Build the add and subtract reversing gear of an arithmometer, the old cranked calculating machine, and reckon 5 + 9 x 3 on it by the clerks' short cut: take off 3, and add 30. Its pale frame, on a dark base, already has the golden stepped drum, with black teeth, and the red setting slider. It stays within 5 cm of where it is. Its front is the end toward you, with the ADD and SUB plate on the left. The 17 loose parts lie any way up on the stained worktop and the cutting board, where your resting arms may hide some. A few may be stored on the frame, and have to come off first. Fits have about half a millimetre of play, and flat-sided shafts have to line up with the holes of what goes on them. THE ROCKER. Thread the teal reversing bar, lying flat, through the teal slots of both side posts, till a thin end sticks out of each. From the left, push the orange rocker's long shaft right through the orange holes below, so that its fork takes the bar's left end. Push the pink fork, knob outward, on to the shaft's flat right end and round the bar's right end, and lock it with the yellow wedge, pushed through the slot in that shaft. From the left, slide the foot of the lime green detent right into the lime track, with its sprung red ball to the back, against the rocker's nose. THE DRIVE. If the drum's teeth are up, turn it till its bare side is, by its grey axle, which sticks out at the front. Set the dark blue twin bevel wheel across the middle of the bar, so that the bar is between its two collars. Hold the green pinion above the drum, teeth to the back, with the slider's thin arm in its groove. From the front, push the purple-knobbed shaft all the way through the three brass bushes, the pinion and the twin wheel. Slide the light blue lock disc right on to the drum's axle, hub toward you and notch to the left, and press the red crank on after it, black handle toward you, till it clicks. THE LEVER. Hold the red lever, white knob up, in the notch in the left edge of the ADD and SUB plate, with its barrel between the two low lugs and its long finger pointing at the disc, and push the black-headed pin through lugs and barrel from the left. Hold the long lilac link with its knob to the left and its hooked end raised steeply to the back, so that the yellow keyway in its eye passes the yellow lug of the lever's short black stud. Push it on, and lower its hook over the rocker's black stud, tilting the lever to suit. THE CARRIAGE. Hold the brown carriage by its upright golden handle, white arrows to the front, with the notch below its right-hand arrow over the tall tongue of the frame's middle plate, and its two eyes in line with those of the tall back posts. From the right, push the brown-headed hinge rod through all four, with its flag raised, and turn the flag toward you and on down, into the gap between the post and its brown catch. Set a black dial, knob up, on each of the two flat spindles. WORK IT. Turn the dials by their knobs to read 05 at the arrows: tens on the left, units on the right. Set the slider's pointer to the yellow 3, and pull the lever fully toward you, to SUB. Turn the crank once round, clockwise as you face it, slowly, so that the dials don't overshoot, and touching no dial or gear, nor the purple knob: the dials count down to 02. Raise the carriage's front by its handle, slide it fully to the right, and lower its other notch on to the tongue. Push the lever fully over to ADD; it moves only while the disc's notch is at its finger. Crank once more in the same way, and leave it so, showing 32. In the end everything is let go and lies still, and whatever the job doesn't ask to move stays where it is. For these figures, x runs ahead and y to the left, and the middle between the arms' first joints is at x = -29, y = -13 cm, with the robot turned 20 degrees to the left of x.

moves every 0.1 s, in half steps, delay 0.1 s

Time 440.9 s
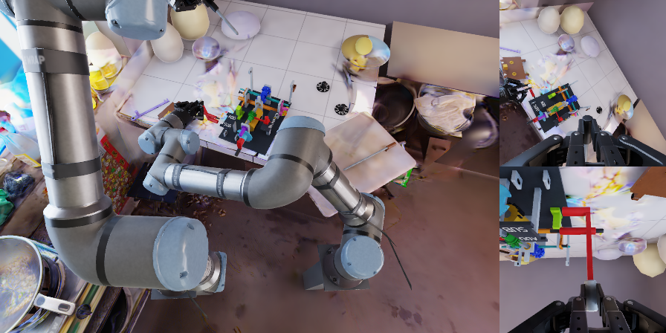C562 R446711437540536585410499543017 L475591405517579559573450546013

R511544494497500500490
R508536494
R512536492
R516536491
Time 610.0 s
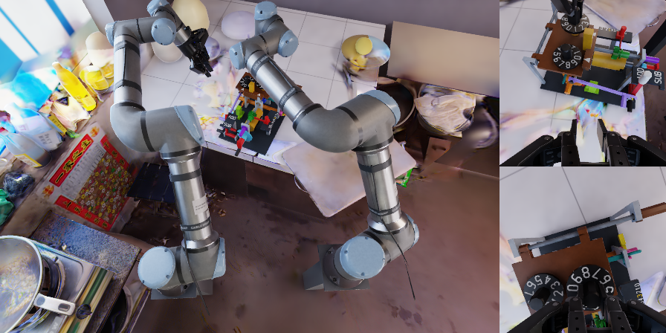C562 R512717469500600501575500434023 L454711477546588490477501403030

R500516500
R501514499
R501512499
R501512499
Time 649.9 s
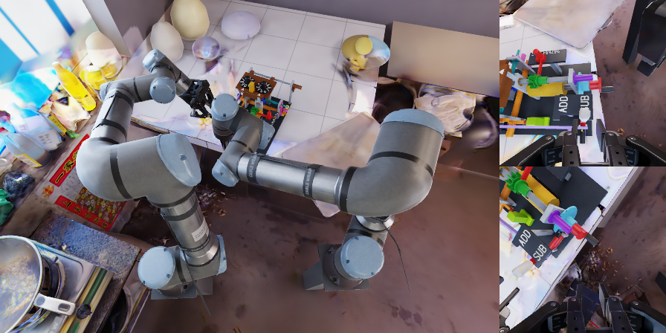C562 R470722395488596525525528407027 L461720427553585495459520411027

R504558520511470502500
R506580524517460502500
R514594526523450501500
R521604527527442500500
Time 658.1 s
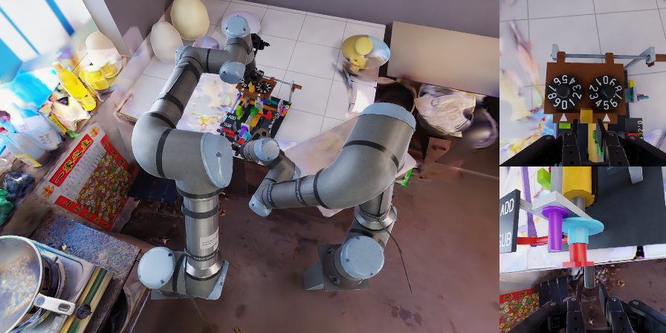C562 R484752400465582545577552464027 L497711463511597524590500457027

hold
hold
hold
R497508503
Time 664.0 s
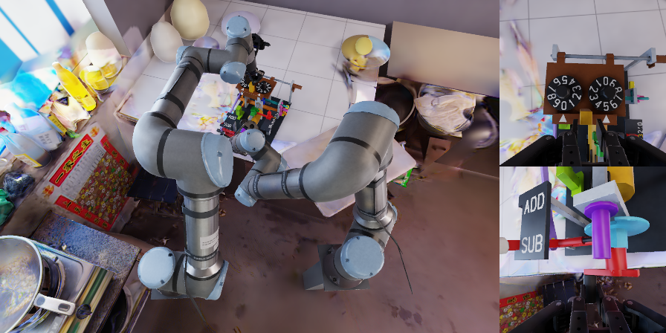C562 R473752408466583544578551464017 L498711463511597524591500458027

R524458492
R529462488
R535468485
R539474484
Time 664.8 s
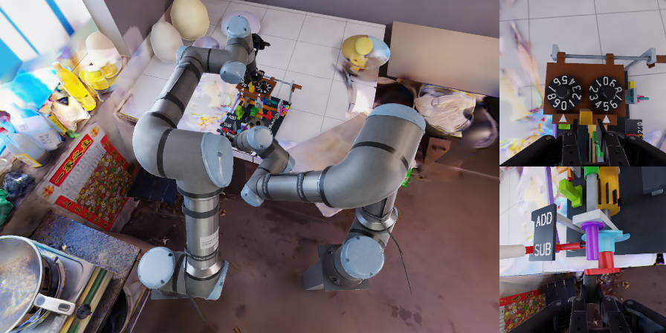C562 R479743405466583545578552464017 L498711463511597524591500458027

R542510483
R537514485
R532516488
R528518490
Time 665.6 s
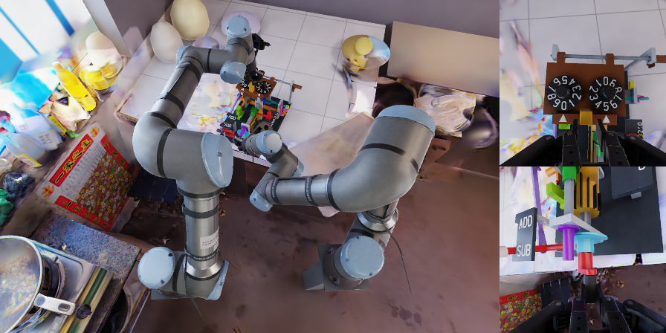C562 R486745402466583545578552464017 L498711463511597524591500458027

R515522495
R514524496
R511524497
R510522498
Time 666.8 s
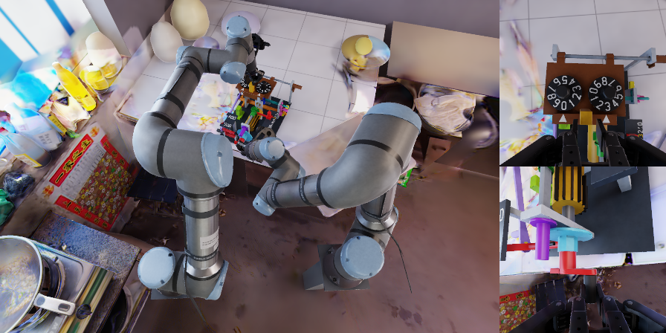C562 R489753401466583544578551464017 L498711463511597524591500458027

R492524506
R489524506
R486524506
R486522506
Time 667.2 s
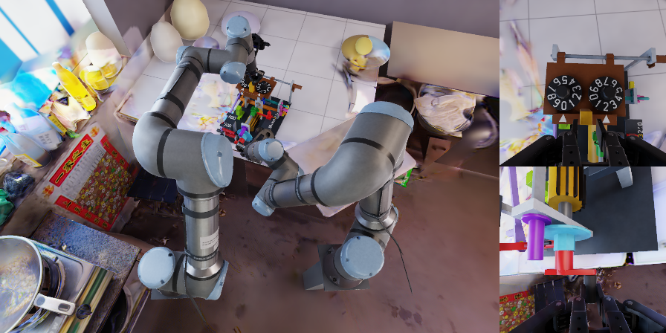C562 R488756401466583544578551464017 L498711463511597524591500458027

R485520508
R485516508
R485514508
R485512508
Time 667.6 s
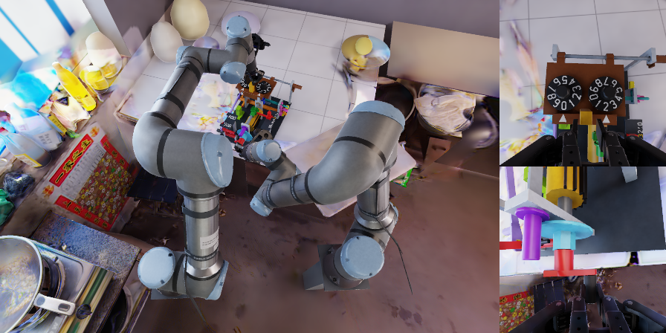C562 R487758402466583545578551464017 L498711463511597524591500458027

R486510506
R486508506
R489506506
R490506505
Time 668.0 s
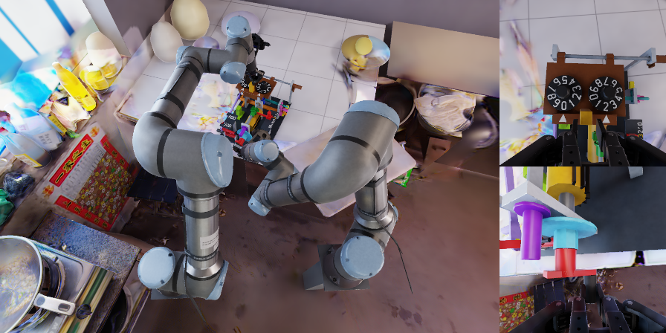C562 R485760403466583545578551464017 L498711463511597524591500458027

R490504505
R490504505
R492502503
R492502503
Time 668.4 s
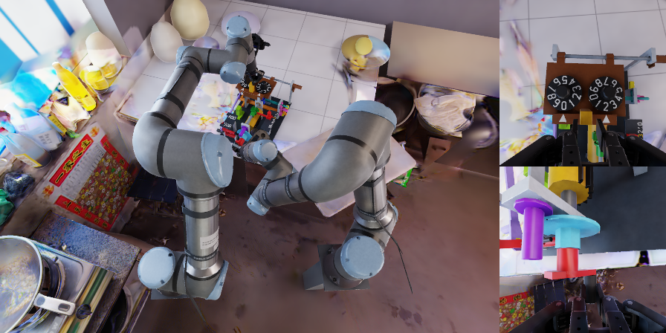C562 R484760404466583545578551464017 L498711463511597524591500458027

R492502503
R492502503
R492502503
R492502503
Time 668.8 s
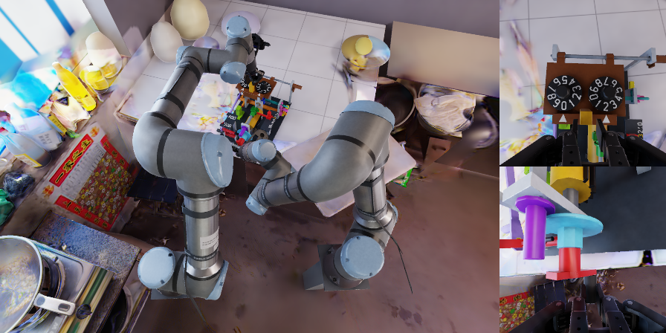C562 R483760404466583545578551464017 L498711463511597524591500458027

R492500503
R492500503
R492500503
R492502503
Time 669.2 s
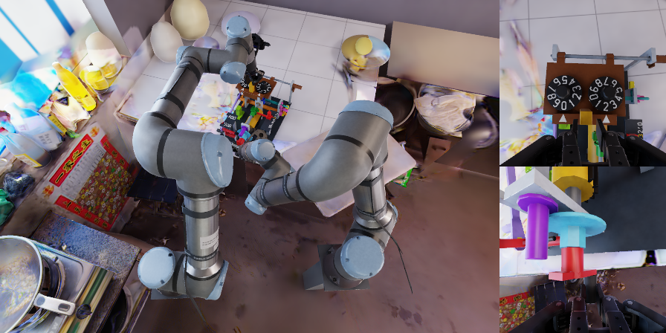C562 R482761404466583545578551464017 L498711463511597524591500458027

R493502502
R496500502
R497500500
hold
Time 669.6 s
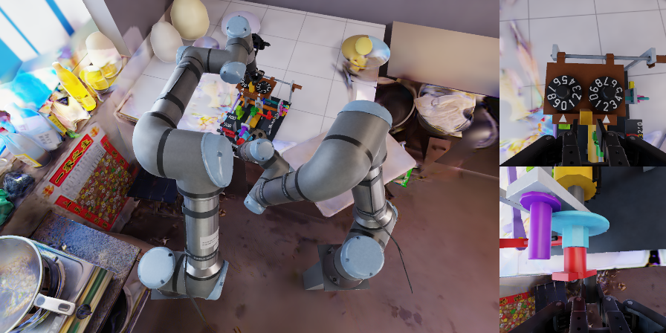C562 R481761405466583545578551464017 L498711463511597524591500458027

hold
L501508501
L502516504
L503522505
L503528505
L503530505
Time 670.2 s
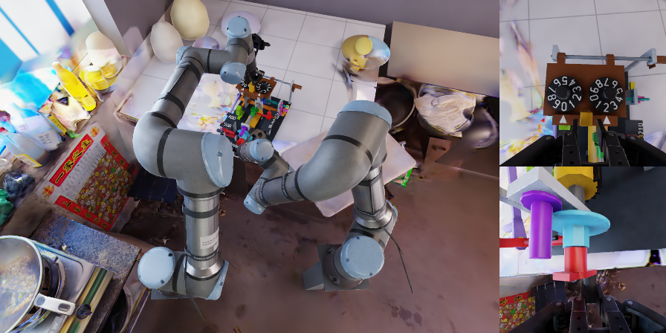C562 R481761405466583545578551464017 L498712463511596524591500458027

L503528505
L503526505
L503522503
L503520503
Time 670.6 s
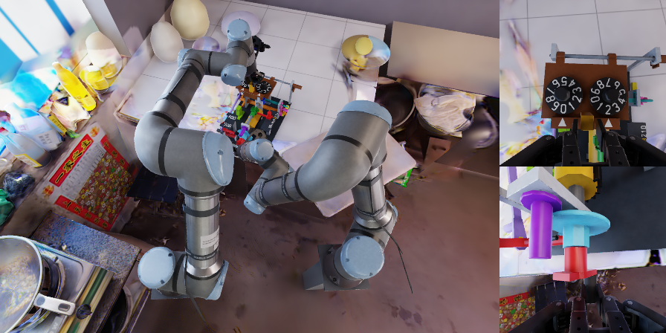C562 R481761405466583545578551464017 L498715464511596524591500458027

L503518503
L503518503
L503518503
L503518503
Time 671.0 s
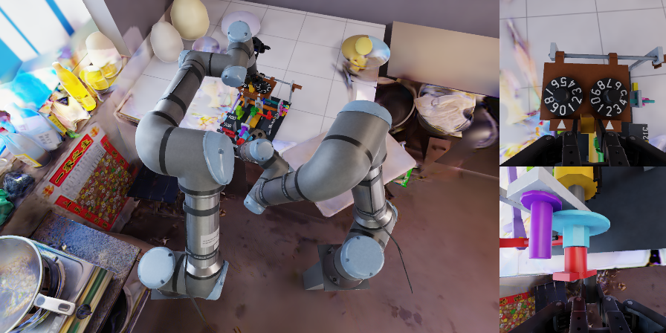C562 R481761405466583545578551464017 L498716464511596524591500458027

L501516501
L501516501
L501514501
L501514501
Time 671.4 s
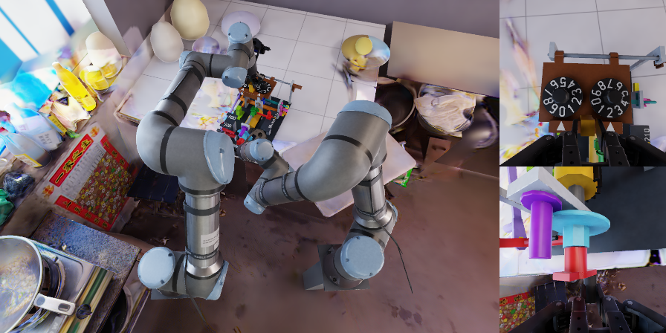C562 R481761405466583545578551464017 L498718465511596524591500458027

L501514501
L503514500
L503514500
L503514500
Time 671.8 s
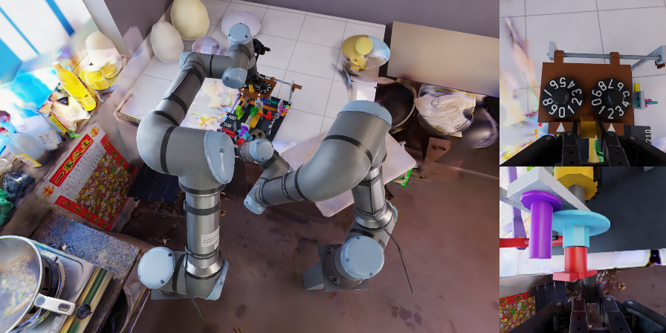C562 R481761405466583545578551464017 L498719465511596524591500458027

L501514501
L501514501
L501514501
L501512501
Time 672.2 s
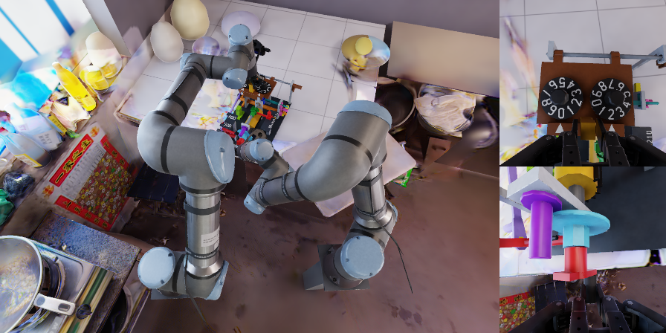C562 R481761405466583545578551464017 L499720465511596524591500458027

L503510500
L501508499
L501508499497500500473
L501506499497500500473
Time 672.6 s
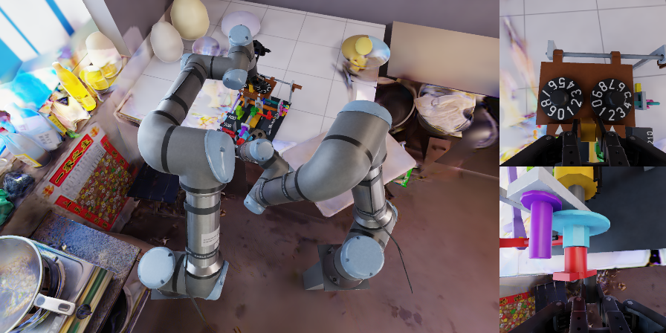C562 R481761405466583545578551464017 L499720465511596524591500458027

L501506499497500500473
hold
L501500501500502500481
L501500501500502500481
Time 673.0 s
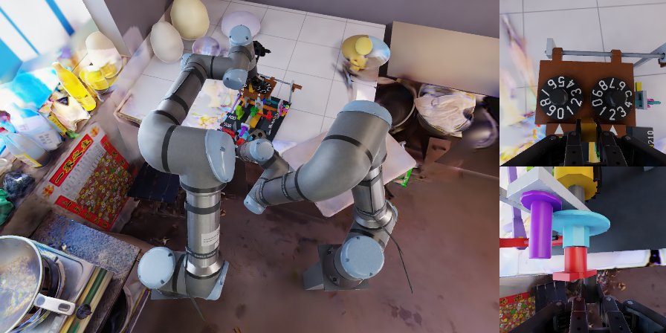C562 R481761405466583545578551464017 L499721465511597523591500458019

L501500501500502500481
hold
hold
hold
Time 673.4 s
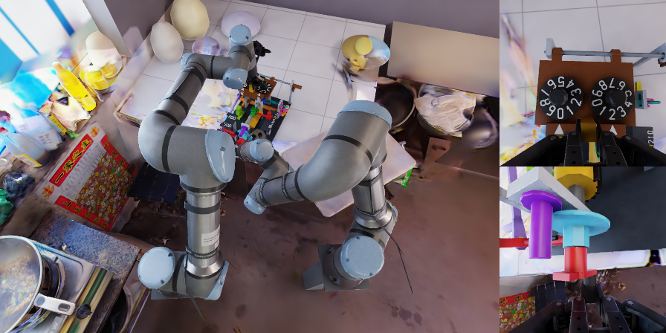C562 R481761405466583545578551464017 L499721465511597523591500457019

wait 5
L503490503492500503490
L505478507482500508490
L506468511472500513490
L508458515467500516490
L508464515471500514490
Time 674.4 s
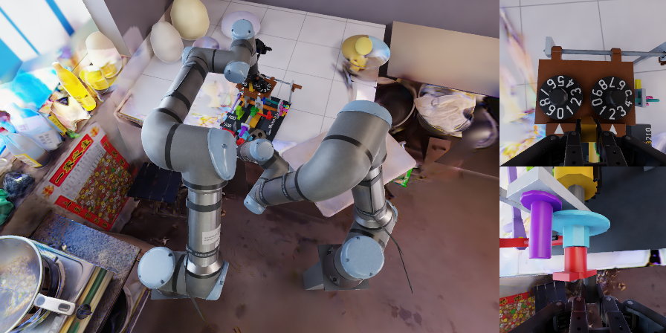C562 R481761405466583545578551464017 L499719466508598516590500457019

L513466512472500513490
L520468510472500513490
L531474501479500511490
L539482492486500506490
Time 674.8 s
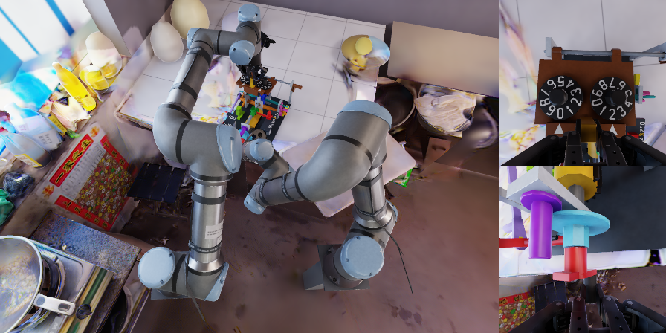C562 R481761405466583545578551464017 L500715467502600503591500458019

L547490486492500503490
L539496486
L500500500500500500490
hold
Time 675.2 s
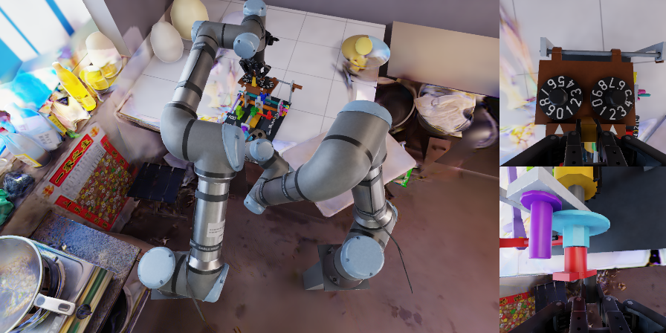C562 R481761405466583545578551464017 L502714467499600499591500458019

hold
hold
hold
hold
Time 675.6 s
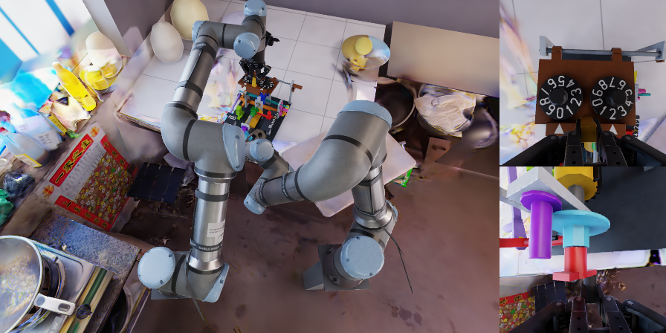C562 R481761405466583545578551464017 L502714467499600499591500458019

hold
L500496503
L500496503
L500496503
L500496503
L500496503
L508496499
L514496496
L524494492
L533494487500500500490
L544494483
L553496480
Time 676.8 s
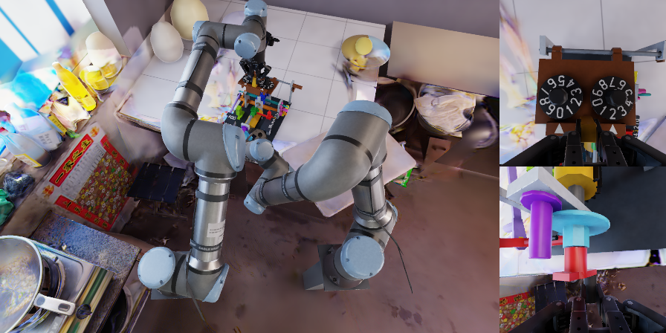C562 R481761405466583545578551464017 L502714466499600499591501458019

L562496475
L569498470
L579498466
L588500461
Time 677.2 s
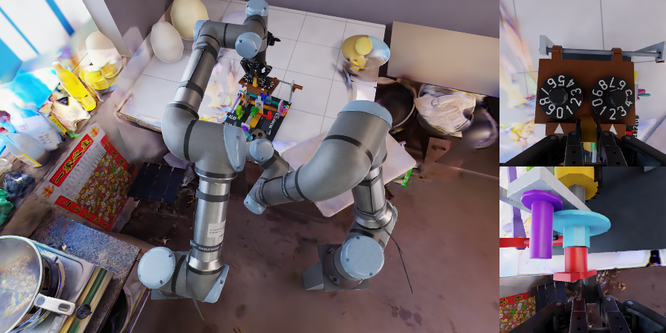C562 R481760405466583545578551464017 L503714466498600499591501459019

L590500459
L601498456
L609498452
L612496452
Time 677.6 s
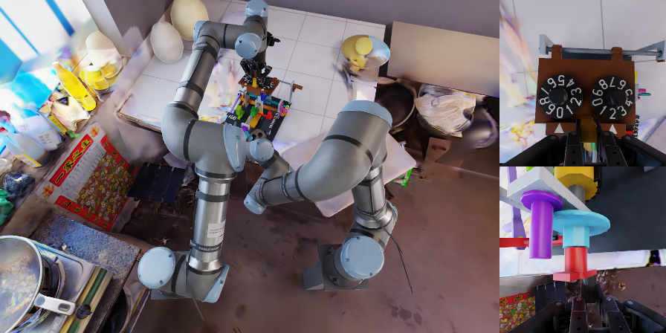C562 R481760405466583545578551464017 L503714466498600498591501459019

L617500446503502497490
L620506443504502496490
L617502446504502496490
L619506445507502493490
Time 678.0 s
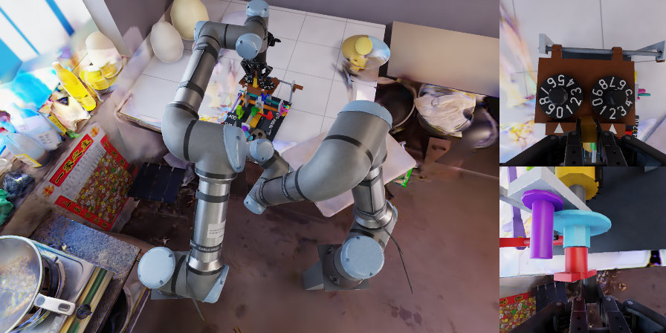C562 R481760405466583545578552464017 L503714466498600499591501459019

L616512442511502491490
L617514441512502489490
L613512442515502489490
L500500500500500500490
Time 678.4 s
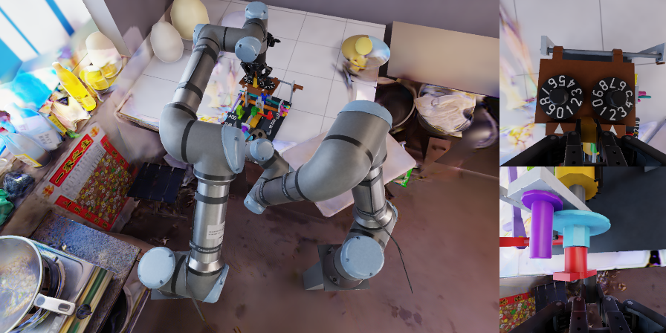C562 R481760405466583545578551464017 L503715466499600502591502459019

L500500500500500500490
L496496504
L492498506
L493498505
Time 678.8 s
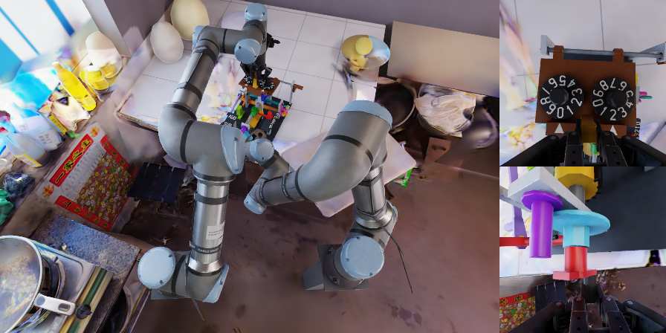C562 R481760405466583545578551464017 L503715466500600502591501459019

L495488509
L494488510
L495488509
L496490507
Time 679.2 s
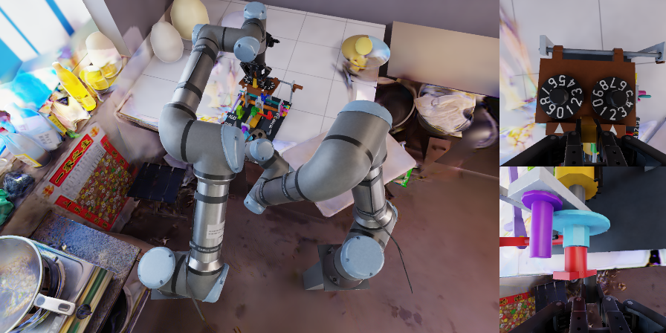C562 R481760405466583545578551464017 L503715466500600501591500458019

L496492504
L497494503
L497496503
L499496501
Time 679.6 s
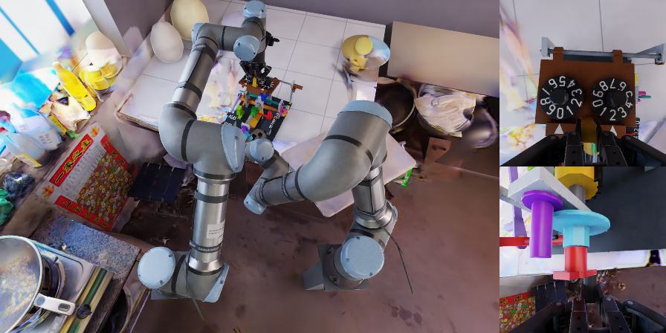C562 R481760405466583545578551464017 L502714467500600501591500458019

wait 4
L500496500
L501496501501502499490
L501494501
L503494503503502497490
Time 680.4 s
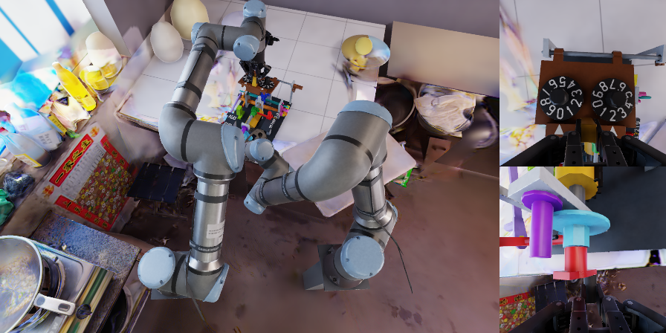C562 R481760405466583545578551464017 L502714467500600502591501458019

L506496500
L508498497
L507498495
L510500495
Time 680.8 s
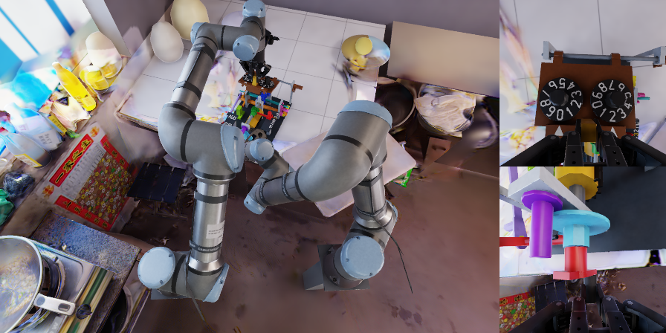C562 R481760405466583545578551464017 L503713468501600503591500458019

L511500494
L511500494
L512500492
L511500494
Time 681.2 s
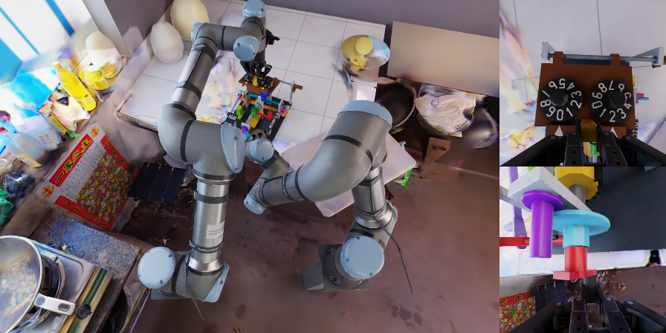C562 R481760405466583545578551464017 L503713468501600503591500458019

L512500492
L509500492
L509502492
L509502492
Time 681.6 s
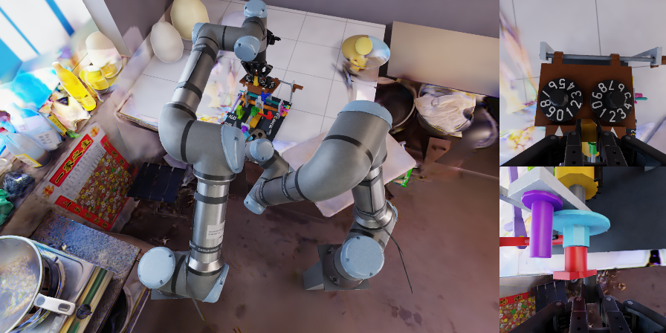C562 R481760405466583545578551464017 L504713467501600504591500458019

L511502491
L509502492
L509500492
L509500492
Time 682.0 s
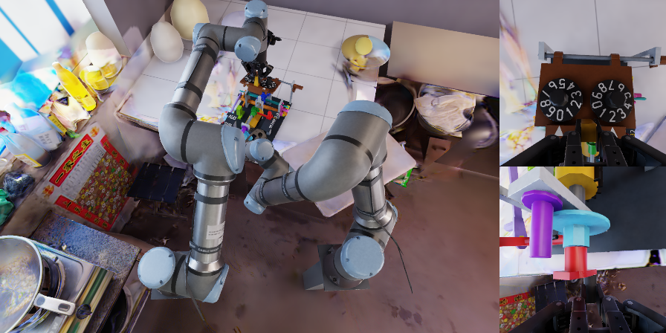C562 R481760405466583545578551464017 L505713467502600504591500458019

L512500492
L509500492
L508500494
L507500495
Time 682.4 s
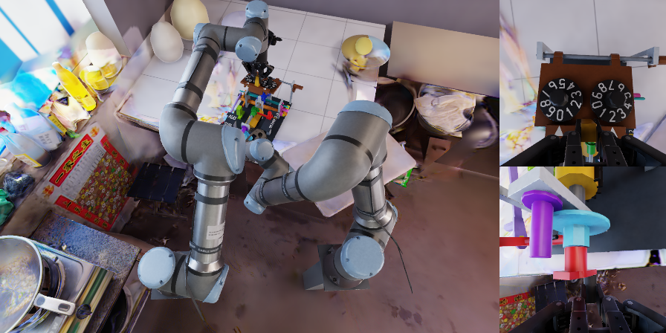C562 R481760405466583545578551464017 L505713467502600504591500458019

L505500494
L504500496
L504500496
L504500496
L504500496
L504500496
L504500496
L504500496
L504500496
L504500496
L504500496
L507500495499502499490
L508502494
L512502492498504496490
L514502491
L515502489
L516502491
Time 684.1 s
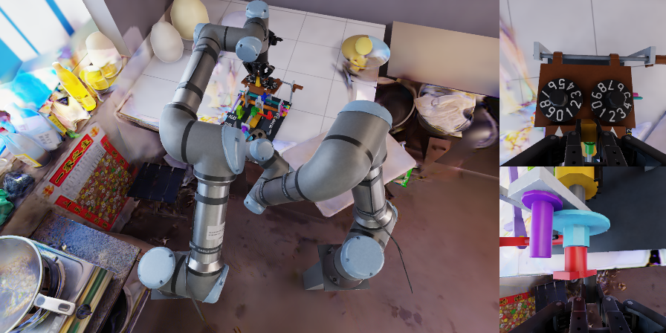C562 R481760405466583545578551464017 L506713466503600503590499457019

L518502489
L519502488
L519502488
L519502488
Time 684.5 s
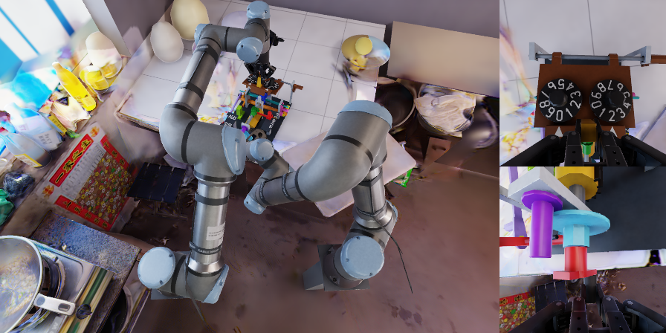C562 R481760405466583545578551464017 L508713465503600503590499456019

L519502488
L519502488
L521500489
L521500489
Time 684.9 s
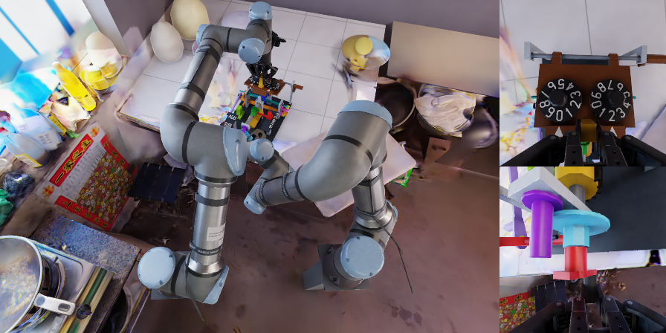C562 R481760405466583545578551464017 L510713464503600503590499456019

L521500489
L521500489
L522500487
L525502484
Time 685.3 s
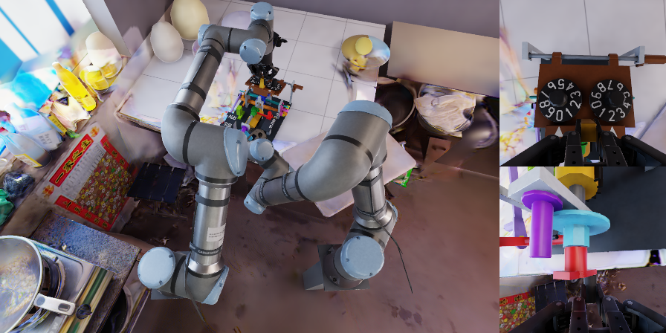C562 R481760405466583545578551464017 L511713464503600504590499456019

L527502484
L529502483
L530502481
L530502481
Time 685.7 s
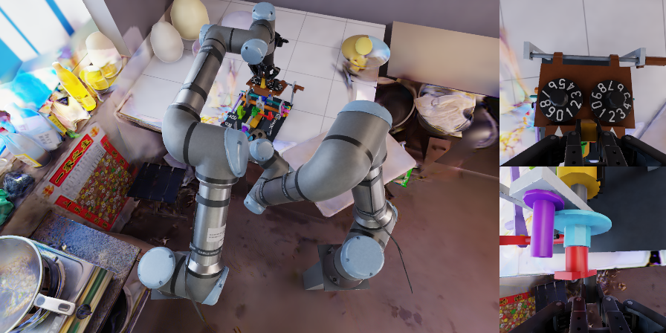C562 R481760405466583545578551464017 L512713464503600504590499457019

L527502481
L527502481
L526504483
L526504483
